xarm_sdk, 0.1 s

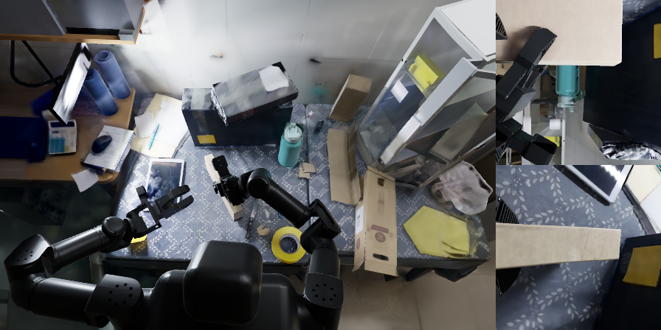R 498 66 102, 50 29 -82, 50 -87 -1, 35. L 417 156 188, 58 -82 0, 0 -1 100, 94. Camera -17 -41 1227, 47 0 -88, 3 -100 2
right.set_servo_cartesian([497.7, 65.8, 101.9, -179.6, -35.1, 29.7])
right.set_gripper_position(312)
left.set_servo_cartesian([416.7, 156.4, 188.4, 90.1, -0.4, 35.3])
left.set_gripper_position(850)

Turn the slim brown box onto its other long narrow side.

right.set_servo_cartesian([496.6, 65.7, 96.5, -179.8, -35.0, 30.0])
right.set_gripper_position(0)
left.set_servo_cartesian([416.9, 156.4, 188.2, 90.2, -0.4, 35.2])
